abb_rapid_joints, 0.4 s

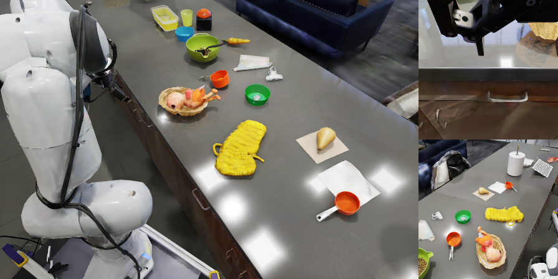R joints 35 18 12 -118 -45 136 107, 473 395 87, 40 -20 -89, -46 -89 -1, 88. Camera -54 -322 781, 55 30 -78, 48 -87 0
MoveAbsJ [34.8,18.1,12.5,-118.3,-44.8,135.9,106.9], vmax, fine, tool0;
g_MoveTo 88.0;

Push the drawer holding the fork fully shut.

MoveAbsJ [33.0,18.5,15.1,-119.3,-43.7,135.6,106.7], vmax, fine, tool0;
g_MoveTo 87.8;
